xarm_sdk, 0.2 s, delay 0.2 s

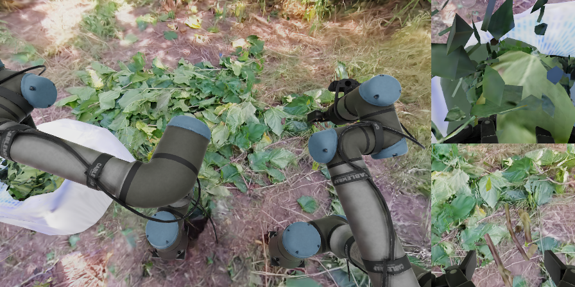R 370 -320 391, 46 -3 -89, -1 -100 3, 88. L 132 634 403, -30 8 -95, 27 96 0, 38. Camera -184 48 1015, 57 3 -82, 6 -100 1
right.set_servo_cartesian([369.5, -320.3, 390.5, 178.2, -27.3, 0.2])
right.set_gripper_position(850)
left.set_servo_cartesian([131.5, 634.4, 403.5, 179.9, -18.1, 164.5])
left.set_gripper_position(371)

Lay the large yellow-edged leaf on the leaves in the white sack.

left.set_servo_cartesian([122.4, 641.9, 384.0, 179.8, -18.1, 164.6])
left.set_gripper_position(2)
